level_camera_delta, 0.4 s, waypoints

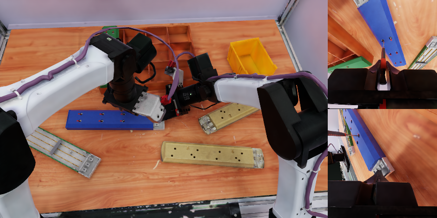R 6 674 325, -84 55 -3, 47 75 46, 0. L -118 590 326, 0 100 6, -41 6 -91, 13. Camera 697, 2 89 46, 100 -2 0

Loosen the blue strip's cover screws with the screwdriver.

R511527495497502490500 L503505501497410496487
